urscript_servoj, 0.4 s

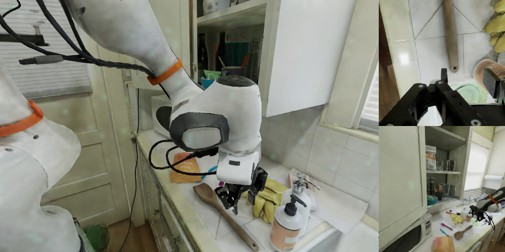R joints -46 -10 21 -157 22 158 67, 392 -196 145, 20 -2 -98, 90 -39 19, 47. Camera 30 -369 530, 65 66 -38, 71 -71 -2
servoj([-0.8029, -0.1731, 0.3634, -2.7451, 0.3860, 2.7659, 1.1755])
rq_move(113)

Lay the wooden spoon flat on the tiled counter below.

halt
